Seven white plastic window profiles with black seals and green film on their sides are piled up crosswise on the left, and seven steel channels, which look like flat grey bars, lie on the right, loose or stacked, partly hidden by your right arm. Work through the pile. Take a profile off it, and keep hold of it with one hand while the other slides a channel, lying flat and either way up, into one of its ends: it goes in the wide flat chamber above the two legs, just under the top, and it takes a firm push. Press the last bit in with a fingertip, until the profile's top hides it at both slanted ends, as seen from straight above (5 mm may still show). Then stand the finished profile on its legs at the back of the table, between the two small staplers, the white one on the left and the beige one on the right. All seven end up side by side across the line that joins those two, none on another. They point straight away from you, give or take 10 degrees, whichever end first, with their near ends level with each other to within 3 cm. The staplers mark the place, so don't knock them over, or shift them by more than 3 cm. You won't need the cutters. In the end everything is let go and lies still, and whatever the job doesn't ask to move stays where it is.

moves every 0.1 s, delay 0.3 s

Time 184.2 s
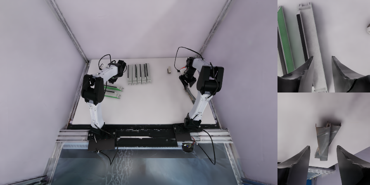C560 R595699374504600493589500545046 L428689385428564526532498595027

L491508486497496504500
L491503486496498504500
L490501486496499504500
L491501486495499504500
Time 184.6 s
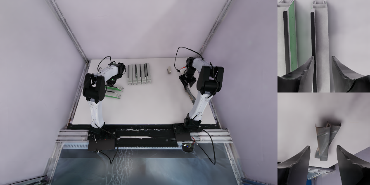C560 R595699374504600493589500545046 L426692383426565519523498597027

L491501486495499504500
L492499489496499503500
L493498491497499502500
L495497494
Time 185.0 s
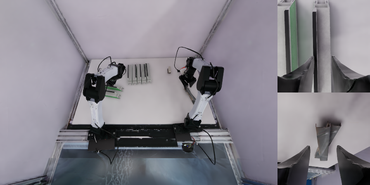C560 R595699374504600493589500545046 L426693382425564518522498597027

L497497497
L500496499
L501496501
L501497501
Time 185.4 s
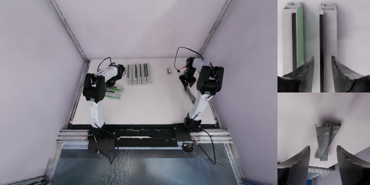C560 R595699374504600493589500545046 L424694380424563515521503598027

L501497501
L501497502
L501497502
L501497501
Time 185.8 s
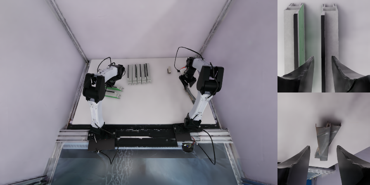C560 R595699374504600493589500545046 L424694379423563515521503598027

L501498501
hold
hold
hold
hold
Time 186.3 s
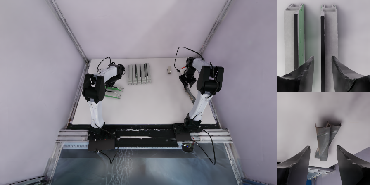C560 R595699374504600493589500545046 L424692379424563515521502598027

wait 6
R500510500 L500508502501500500500
R500520500 L500516504502500500500
R500525500 L500520503
R500526503 L499521501
R500524504 L499520500499500501500
R500522504 L498520498497500501500
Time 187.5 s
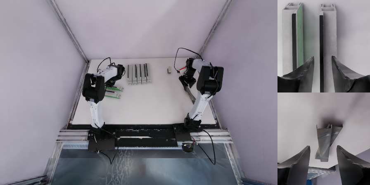C560 R595701372504600493589500545046 L424694380424563516521500598027

R500516503 L498516498497500501500
R500511503 L498515497496500501500
R500508501 L498515496496500502500
R500507500 L498514496496500502500
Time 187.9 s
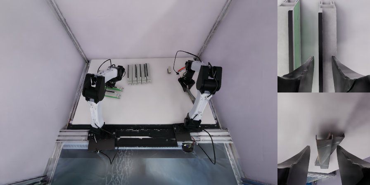C560 R595706373504600493589500545046 L424696380424563518521498598027

R500506499 L498514496496500502500
R500504499 L498514497496500502500
L498512497496500501500
L499507498
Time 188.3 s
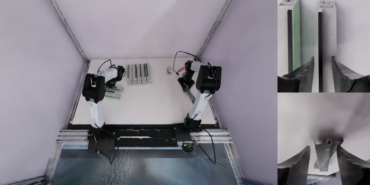C560 R595708374504600494589500545046 L424697380424563518521498598027

L500504498
L500504498
L500504498
L500504498
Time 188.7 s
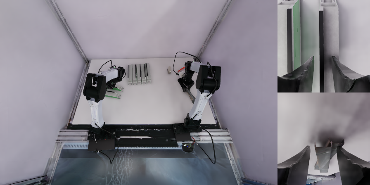C560 R595709373504600493589500545046 L423699380423562516521500598027

L500504498
L500504498
L500504498
L501504499
L501504499
L501503499
R500500500500501500460 L501504498499500499472
R500500500500501500460 L501504498499500499472
R500500500500501500465 L501504497498500499483
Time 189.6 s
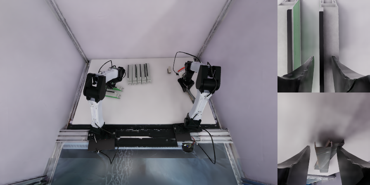C560 R595709373504600493589500545047 L423699380423561516521500598027

R500500500500500500475 L501504497498500499494
R500500500500500500475 L501503497498500499494
R500500500500500500475 L501503497498500499493
R500489500 L501492497
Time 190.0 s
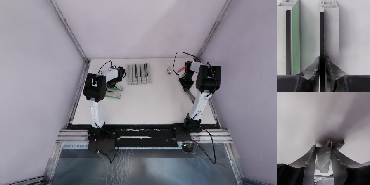C560 R595709373504600493589500545026 L423699380423561517521500598007

R500477500 L501480497
R500469502 L501466497
R500462503 L502452498
R500467502 L502445501
R500474500 L501442505504500500493
R500481499 L500451504505500501493
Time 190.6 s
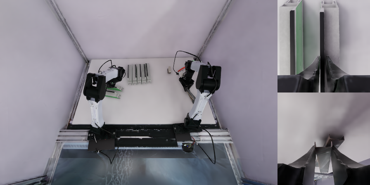C560 R595705374503600492589501545026 L423697378423563513521505598007

R500484500 L499458504506500501493
R500485502 L499464504507501501493
R500485503 L500466506508501501493
R500486504 L500467508509501501493
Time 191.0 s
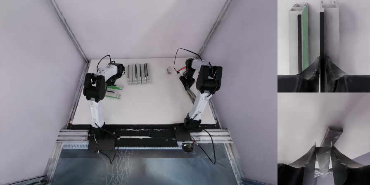C560 R595702373503600491589501545026 L424691378424564511520508598007

R500490503 L500467508510500501493
R500496501 L500468508510501501493
L499472507509501501493
R500502499 L499479505507500501493
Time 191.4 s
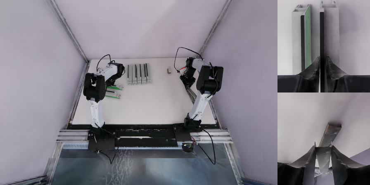C560 R595699374504600494589500545026 L423690378423564510520510597007

R500503500 L499490504503500502493
R500503500 L498500502
R500503500 L498505500
R500502500 L498506500
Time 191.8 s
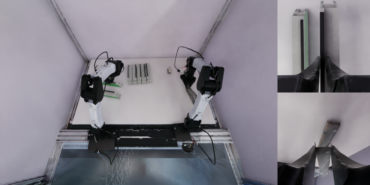C560 R595698374504600494589500545026 L424682379425564515521501598007

R500502500 L499506500
R500502500 L500507500
R500502500 L500507500
R500502500 L500507500
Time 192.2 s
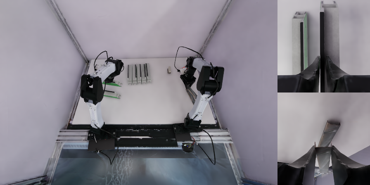C560 R595698374504600494589500545026 L423681380424563516521501598007

R500502500 L500506499
R500502500 L501503499
R500502500
R500502500
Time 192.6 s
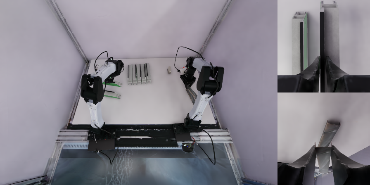C560 R595698374504600494589500545026 L423682380423562515520502598007

R500502500
R500502500 L506500505501508499493
R500502500 L512498511503515499493
L520495505503523499493
L528484500505528499493
L534474492506532498493
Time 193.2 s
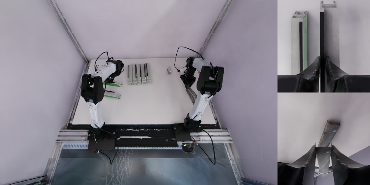C560 R595698374504600493589500545026 L423684380423562515522502598007

L536471489506534498493
L537475485505535497493
L538481484504535497493
L541486482503536496493
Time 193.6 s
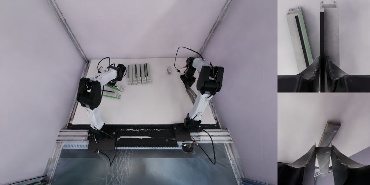C560 R595699374504600493589500545026 L429684375429562533545504589007

L543488482503537495493
L545490481502538494493
L546491481502538494493
L548492480502538494493
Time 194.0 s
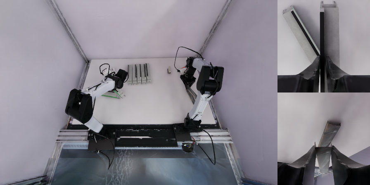C560 R595699374504600493589500545026 L439680365444561556573504568007

L549493479502539494493
L550494478502539494493
L550493477503539493493
R494500499500506501490 L550492476503539493493
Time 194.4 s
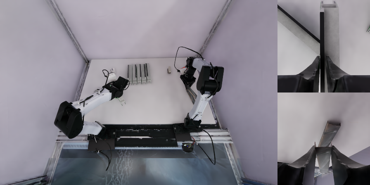C560 R595699374504600493589500545026 L447679357463563568589504545007

R487500499500512501490 L551491475503540493493
R478500498500519502490 L553489475504541493493
R471499498500525502490 L555488474504542493493
R464499498500528503490 L557487473505545492493
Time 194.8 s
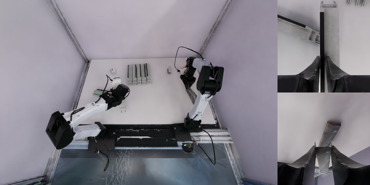C560 R595699374504600493591500541026 L458679346491564576599503510007

R460499498500531503490 L558486473505547491493
R460498497500533503490 L552488477506548491493
R460498496500534503490 L548489480507549491493
R460497496501534504490 L541492484508548491493
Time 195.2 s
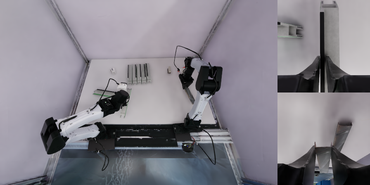C560 R588699374501600493597500522026 L467679338515564576598502479007

R460497495501534504490 L536493487509547491493
R460495495501534503490 L531493491510545490493
R460492498503535503490 L529491492511544490493
R460489500504535503490 L529485500514537488493
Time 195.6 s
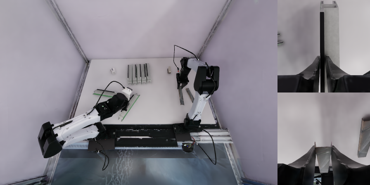C560 R576700372497600492599502488026 L473682331544565562581500442007

R461489500504535503490 L528479508517531486493
R461490500504535503490 L526490507514524486493
R461491500504535503490 L524505503510519489493
R461491499504535503490 L522512498507516491493
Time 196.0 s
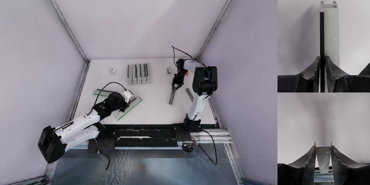C560 R567700372494600493592503461026 L474686330557564551566501425007

R462491501504534503490 L522509497507514491493
R463493500504531503490 L523498501509513489493
R465496499504528503490 L524491505510512487493
R467503493503521503490 L522494503508511488493
